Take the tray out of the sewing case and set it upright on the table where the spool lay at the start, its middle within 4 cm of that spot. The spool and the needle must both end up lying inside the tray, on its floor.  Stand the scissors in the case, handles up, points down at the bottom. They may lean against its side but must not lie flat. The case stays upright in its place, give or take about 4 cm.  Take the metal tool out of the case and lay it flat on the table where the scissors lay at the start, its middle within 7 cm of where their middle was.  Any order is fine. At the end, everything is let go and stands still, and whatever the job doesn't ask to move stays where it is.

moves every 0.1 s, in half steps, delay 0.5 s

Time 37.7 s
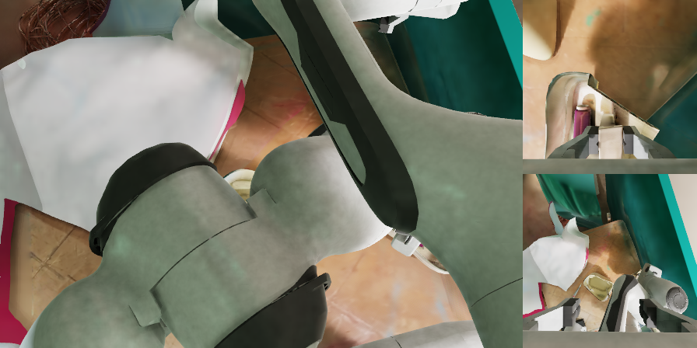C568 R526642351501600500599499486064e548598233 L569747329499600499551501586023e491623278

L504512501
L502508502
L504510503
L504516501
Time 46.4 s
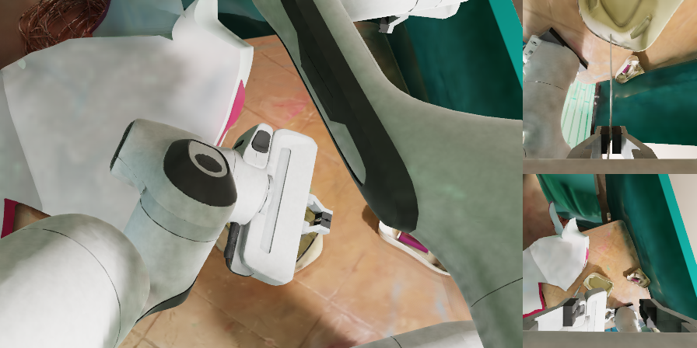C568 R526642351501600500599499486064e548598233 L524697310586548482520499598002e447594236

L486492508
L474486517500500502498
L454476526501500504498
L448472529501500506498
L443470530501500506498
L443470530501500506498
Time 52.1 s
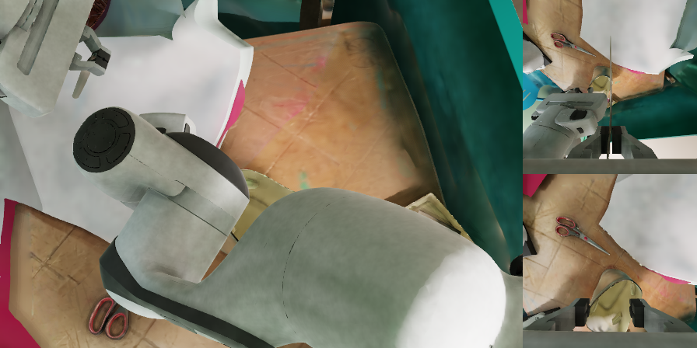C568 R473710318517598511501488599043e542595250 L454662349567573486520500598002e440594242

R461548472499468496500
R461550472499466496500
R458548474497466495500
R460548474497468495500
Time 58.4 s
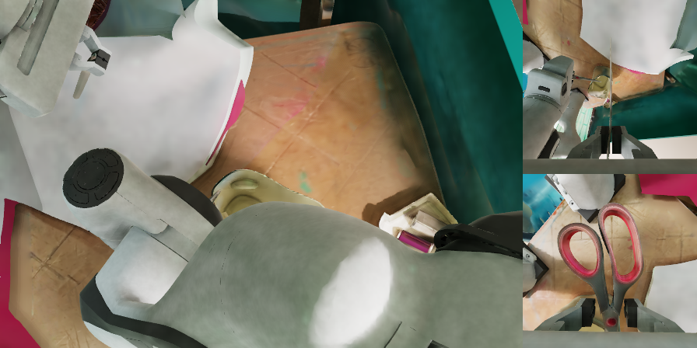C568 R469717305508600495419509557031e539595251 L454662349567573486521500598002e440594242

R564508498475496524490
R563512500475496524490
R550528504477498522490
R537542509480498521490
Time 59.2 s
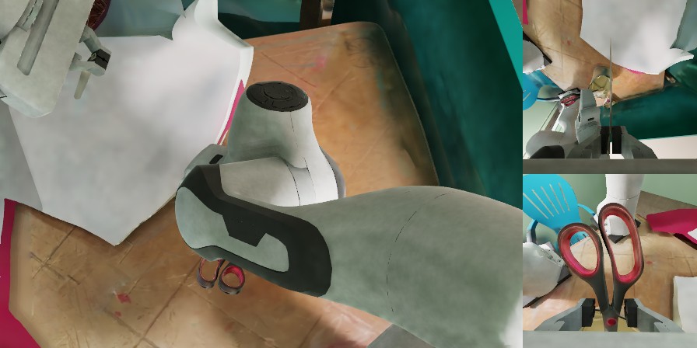C568 R495717305478589460414502551032e554596248 L454662349567573486521500598002e440594242

R504526509
R504530509
R500524508
R499516506
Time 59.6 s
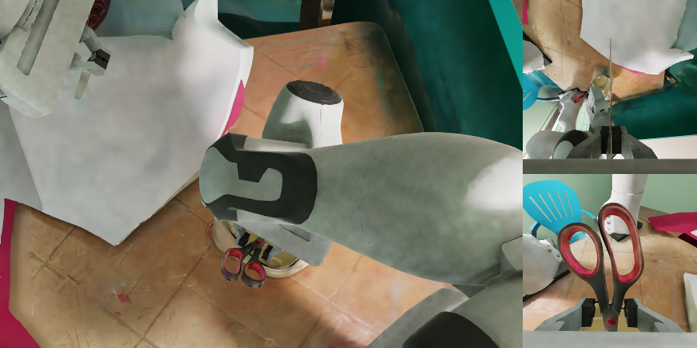C568 R499728308474586455414501550032e547595260 L454662349567573486521500598002e440594242

R501514504
R502516502
R499514504
R499514504
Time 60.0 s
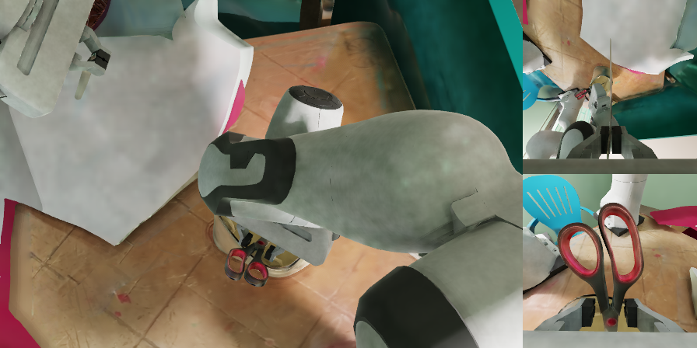C568 R500733309474585455414500550032e541595266 L454662349567573486521500598002e440594242

R499510504
R500506500
hold
hold
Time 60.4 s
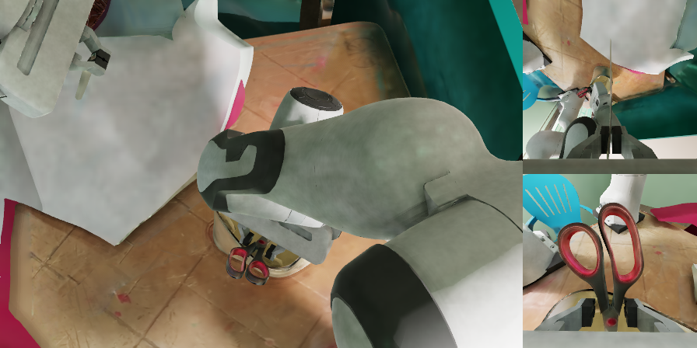C568 R500736310474585455414500550032e538595269 L454662349567573486521500598002e440594242

hold
R500500498500500500514
R500500500500500500514
R500500500500500500514
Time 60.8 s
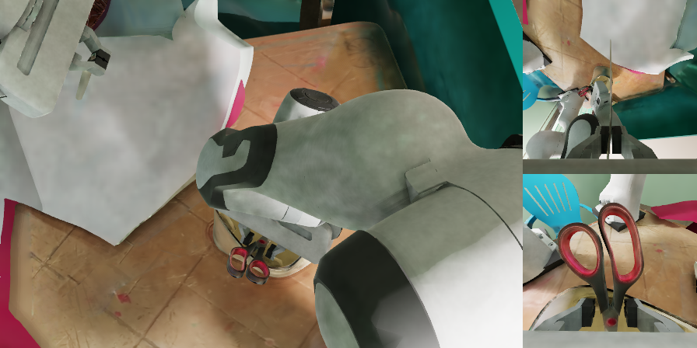C568 R500737311474585455414500550032e536596271 L454662349567573486521500598002e440594242

hold
hold
hold
hold
R506480509 L501514494497500506498
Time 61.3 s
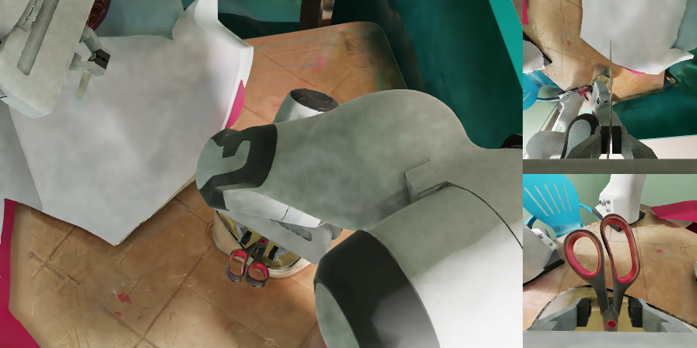C568 R500737311474585455414500550045e536596271 L454662349567573486521500598002e440594242

R510462520 L501530486496500511498
R519440530502500498500 L503544482495500515498
R523438531505500497500 L506546479497500518498
R521444527 L504540478497500516498
R530448524509500494500 L505544476497498518498
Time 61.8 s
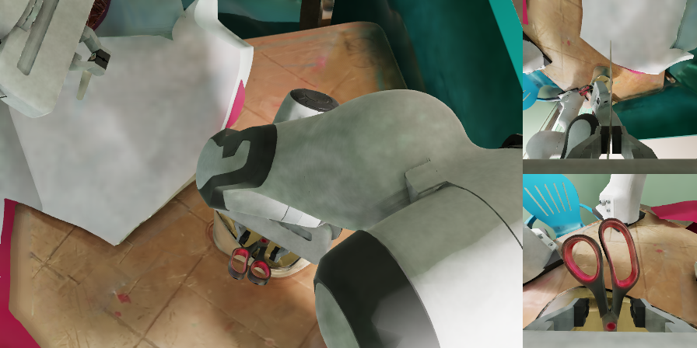C568 R500736311474586455414500550045e539595269 L454663349566573485521501598002e440594242

R541448528514500489500 L503550474494498519498
R533460517514500490500 L504540480497498516498
R525472507508500491500 L504542480497498516498
R523484507508500491500 L501552474496498520498
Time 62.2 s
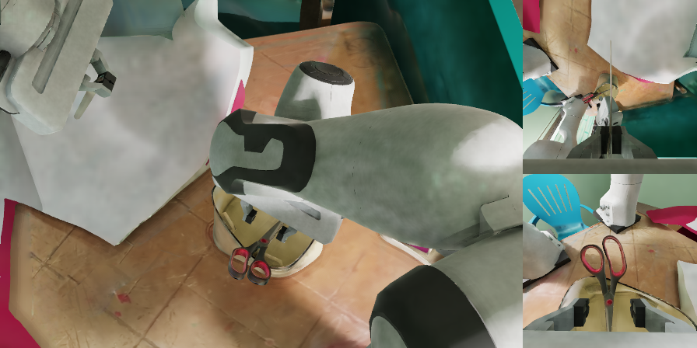C568 R504724317474587458414499551045e547595261 L454672345557580482521507598002e441594241

R517488505505500495500 L504566466497500524498
R508492500 L506566469499498524498
R503502496 L502562470499498526498
L502562470497498526498
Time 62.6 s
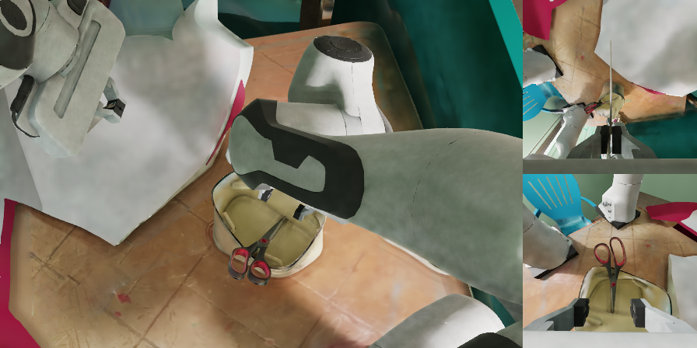C568 R510716322479591466414499551045e553595252 L455680341548585480518513597002e443594239

L503564472497498526498
L503564472499498526498
L503564472501498527498
L504564470501498525498
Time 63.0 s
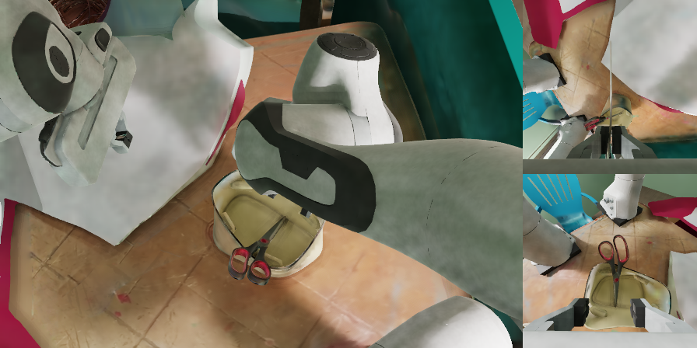C568 R512715322480593468414500551045e555596249 L455694334532592478515518597002e444594238

L502562468500498522498
L502562468500498522498
L503560466500498520498
L505560464500498520498
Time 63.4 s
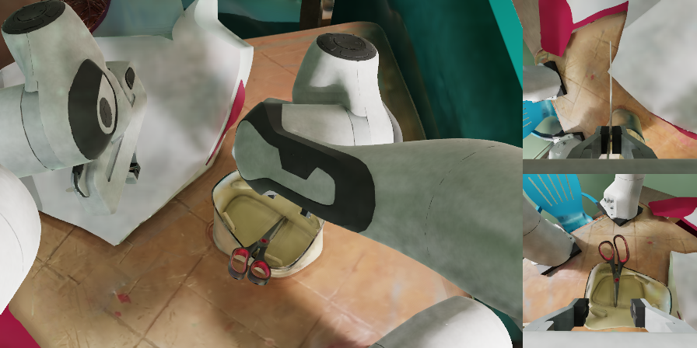C568 R512715322481593468414500551045e554596249 L456707328515596476510522597002e446594238

L503560462501498516498
L503558464501498516498
L503556462502498513498
L503554462502498513498
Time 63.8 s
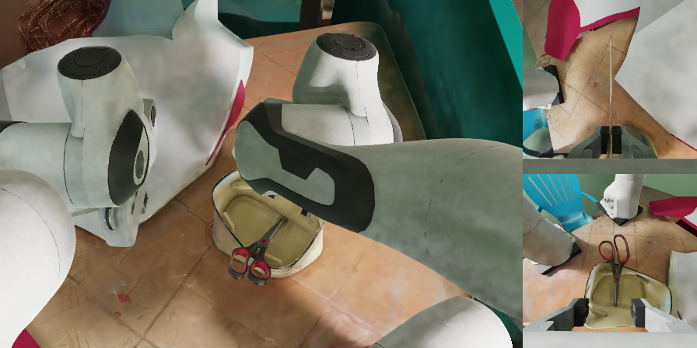C568 R512715322481593468414500551045e554596249 L457720321500597476505524597002e448594241

L504556458502496511498
L504556458502498511498
L504556458502498509498
L504556460502498509498
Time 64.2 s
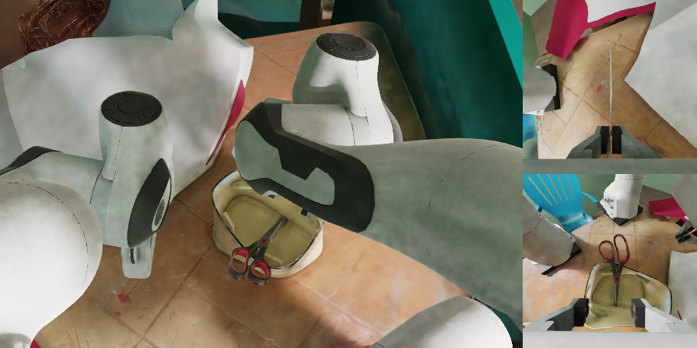C568 R512715322481593468414500551045e554596249 L458732313489596475501525597002e449595247

L503552464503496507498
L506546471503496505498
L501532482
L500526492
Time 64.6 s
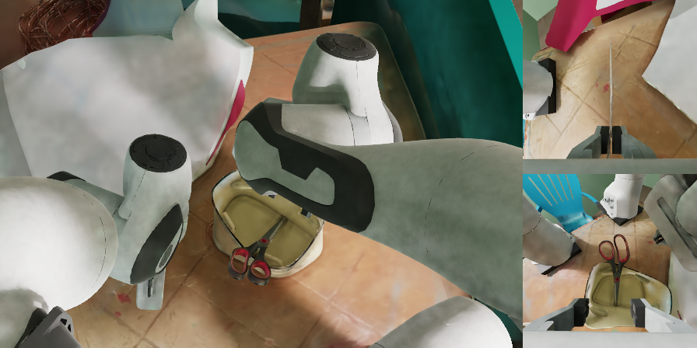C568 R512715322481593468414500551045e554596249 L459743303483595475498525597002e448596256

L500524498
L502526500
L502522500500498500498
L500512500
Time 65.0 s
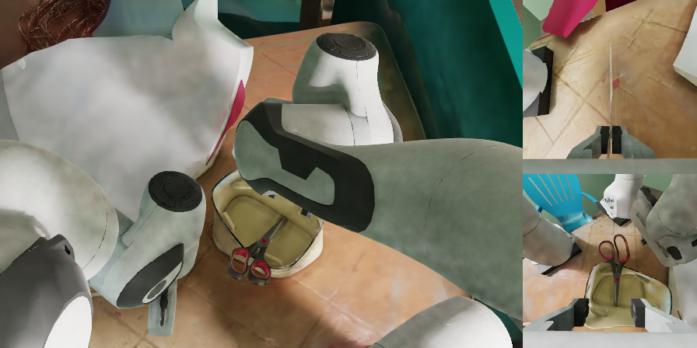C568 R512715322481593468414500551045e554596249 L460752297480595476495523597002e446599268

L500510500
L500512500
L502516500
L502518500
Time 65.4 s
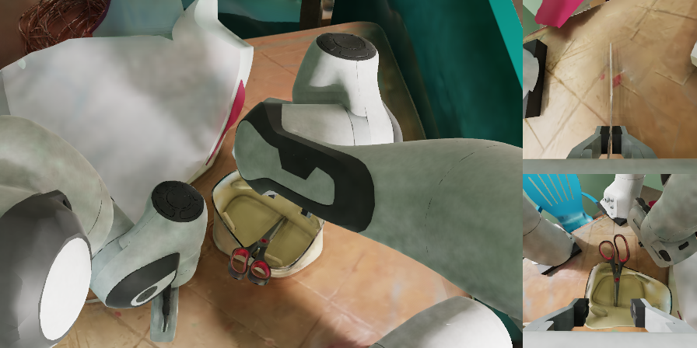C568 R512715322481593468414500551045e554596249 L460757297480595476495523597002e445602275

L502512500
L500506500
hold
hold
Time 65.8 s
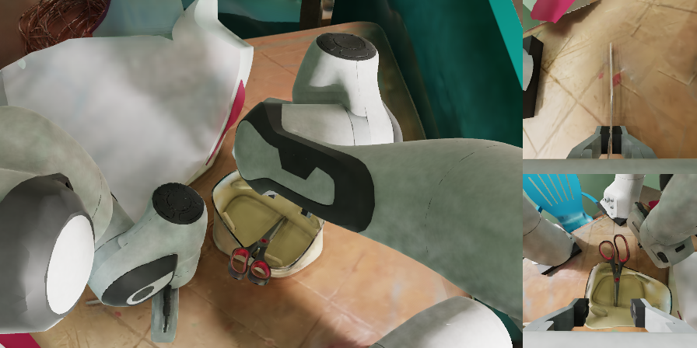C568 R512715322481593468414500551045e554596249 L460759297480595476495524597002e444604279

hold
L502498500502500498522
L500498500502500498522
L500500498500500500519
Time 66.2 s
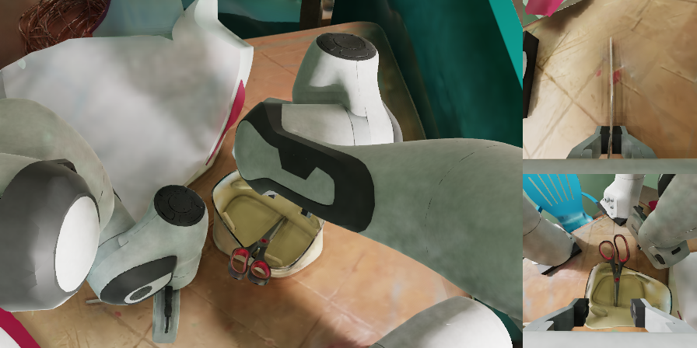C568 R512715322481593468414500551045e554596249 L460761297480595476494523597002e444606281

hold
hold
hold
hold
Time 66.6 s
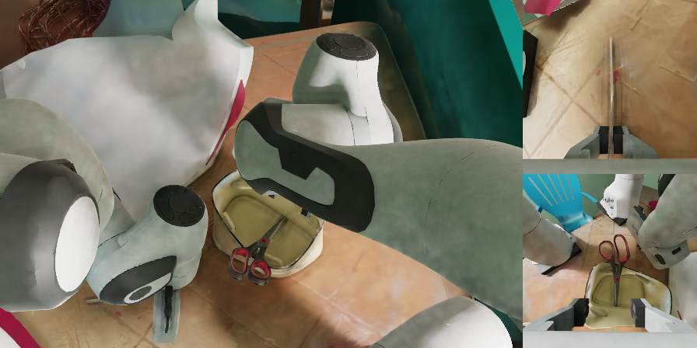C568 R512715322481593468414500551045e554596249 L460761297481595477495523597024e444606281

L500484500
L500468500
L496452499
L496448497
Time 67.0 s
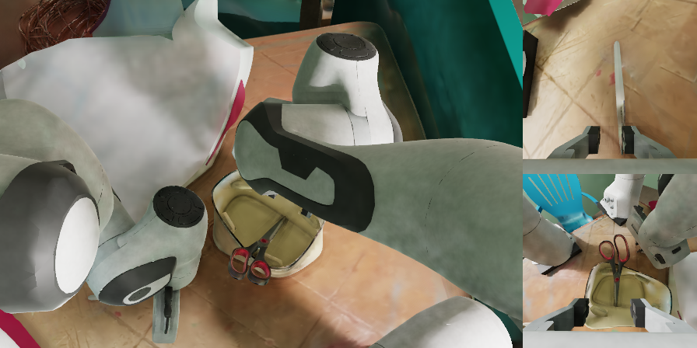C568 R512715322481593468414500551045e554596249 L460761297480595477495523597024e445605280

L498446502500500498500
L496444509502500498500
L490432533507500497532
L486422552507500493532
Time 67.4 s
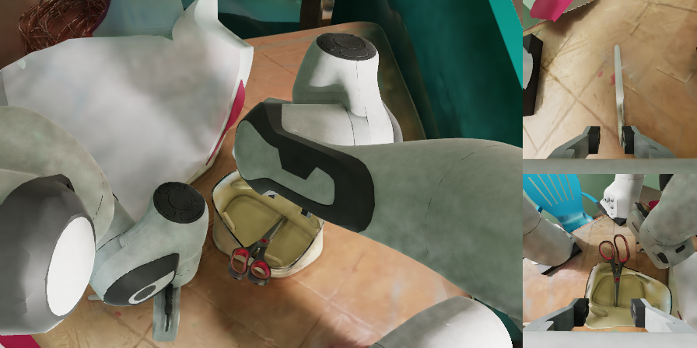C568 R512715322481593468414500551045e554596249 L460756297480595477494523597024e446602273

L488432551505502493523
L489452535503502493500
L495482515
L497494504
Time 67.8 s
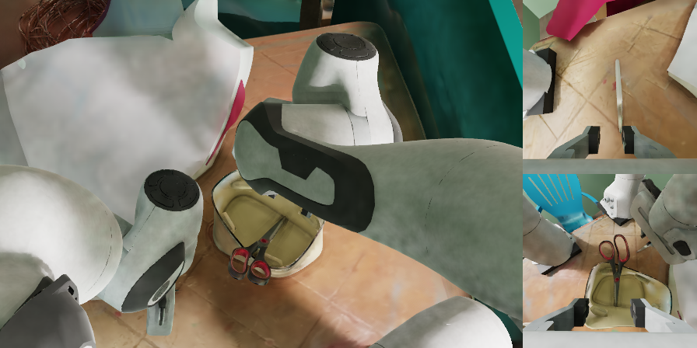C568 R512715322481593468414500551045e554596249 L459744300481596479494520598036e449596255

hold
hold
hold
hold
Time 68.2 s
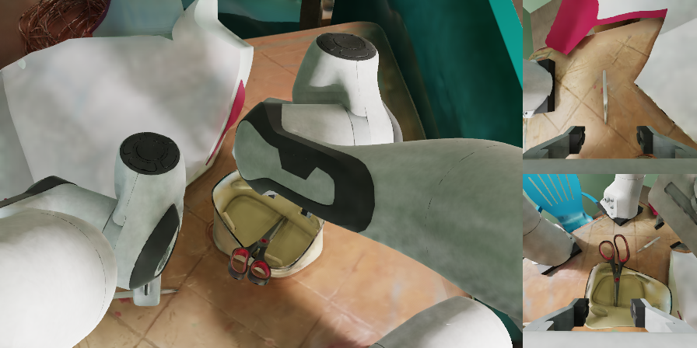C568 R512715322481593468414500551045e554596249 L458734309486597483496517599058e451595242

hold
hold
hold
hold
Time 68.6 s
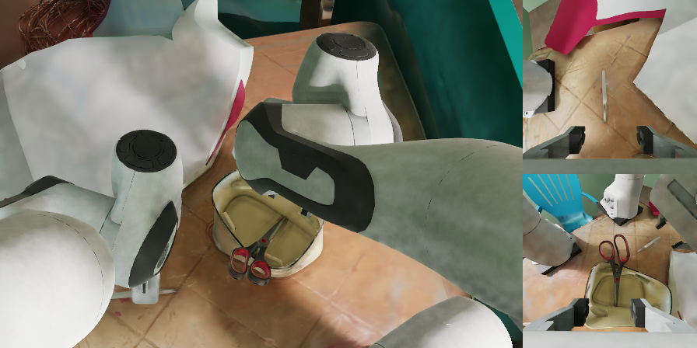C568 R512715322481593468414500551045e554596249 L458734308486597483496517598058e450595242

hold
hold
hold
hold
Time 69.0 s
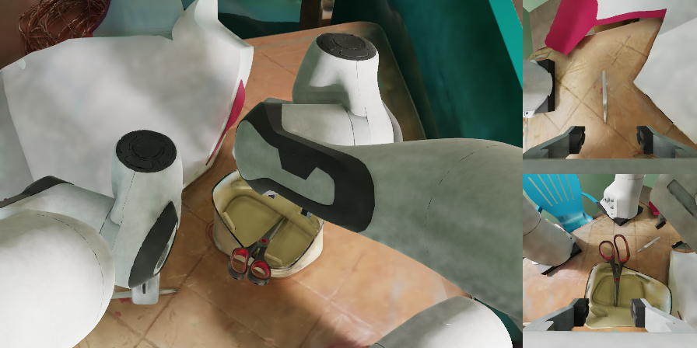C568 R512715322481593468414500551045e554596249 L458734308486597483496517598058e450595242

hold
hold
hold
hold
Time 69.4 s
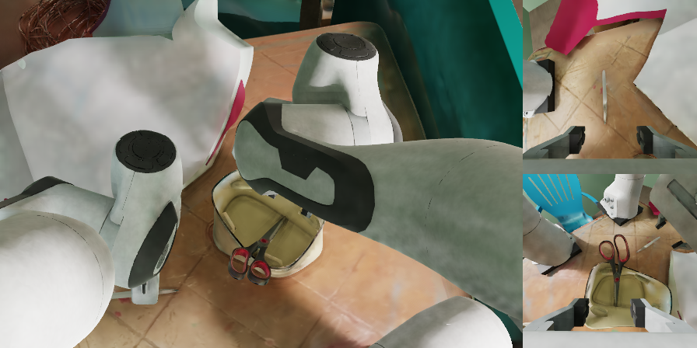C568 R512715322481593468414500551045e554596249 L458734308486597483496517598058e450595242

done
